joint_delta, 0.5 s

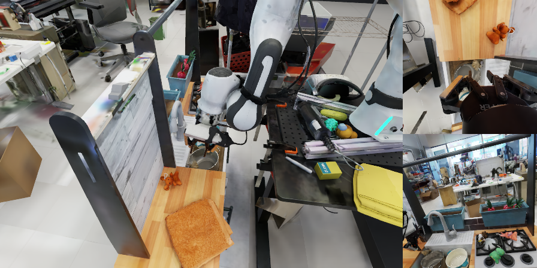R joints 8 53 2 -114 3 179 94, 595 119 168, 19 8 -98, 98 2 19, 50. Camera 477 712 826, 13 -72 -68, -98 -18 1

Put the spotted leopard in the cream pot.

R510498494497503498523501
